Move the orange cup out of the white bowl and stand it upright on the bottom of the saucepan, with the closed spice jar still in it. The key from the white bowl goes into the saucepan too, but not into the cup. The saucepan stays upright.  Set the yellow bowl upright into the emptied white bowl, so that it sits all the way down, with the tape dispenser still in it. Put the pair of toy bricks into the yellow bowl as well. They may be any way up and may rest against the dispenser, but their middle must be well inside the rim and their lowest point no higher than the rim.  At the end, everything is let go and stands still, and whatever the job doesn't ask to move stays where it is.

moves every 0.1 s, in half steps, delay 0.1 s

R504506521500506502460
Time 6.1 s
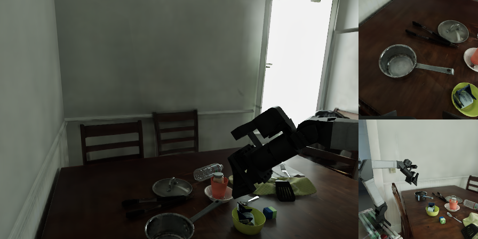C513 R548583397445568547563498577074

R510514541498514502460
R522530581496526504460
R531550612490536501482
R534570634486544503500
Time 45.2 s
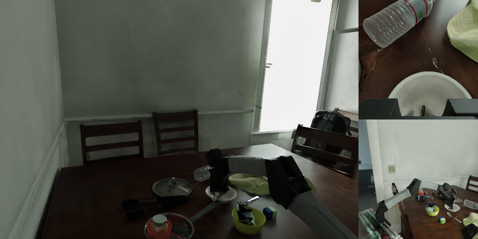C513 R551642490509571570599500488019

R504514496498500498495
R504514496498502498495
R506514497496502498495
R504512496498502498495
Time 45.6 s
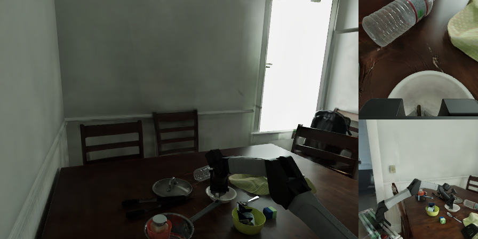C513 R551642490509571570599500488010

R504512496498502498495
R504512496498502498495
R504512496498502498495
R499502506504502502507
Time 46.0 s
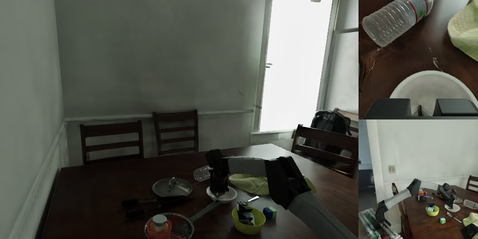C513 R551642490509571570599500488005

R492492515510502505500
R492468517512500505500
R493444513511500507500
R493404513517500510500
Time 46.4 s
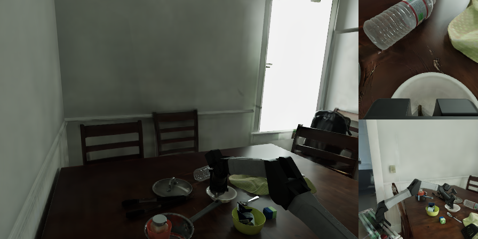C513 R550642491509569572599501487005

R490364517523500512500
R488338519527500515500
R485310525530500517500
R485308525530500517500
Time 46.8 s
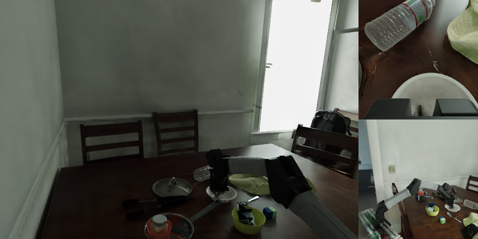C513 R550640491508568573599502487005

R485316525530500517500
R485336525528500517500
R488350523527500515500
R488356521527500515500
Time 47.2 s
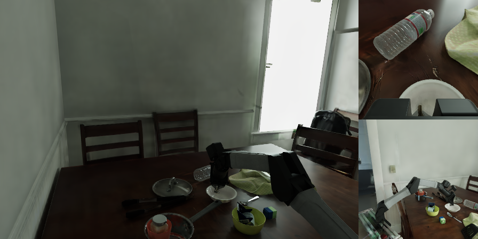C513 R550634492507566574599503487005

R488356521527500515500
R488356521525500515500
R488360521525500515500
R488368519525500515500
